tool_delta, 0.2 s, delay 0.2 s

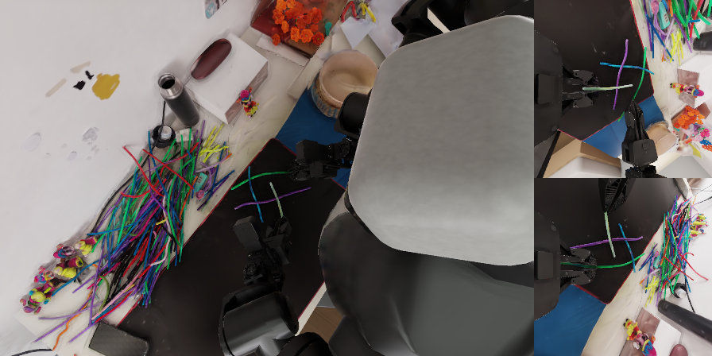R 72 827 176, -55 83 0, -1 0 100, 5. L 43 806 29, 21 78 58, 88 -42 24, 5. Camera 863, 0 98 19, 100 0 0

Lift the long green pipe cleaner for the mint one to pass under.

R500500500500500500498 L500504503499498503495
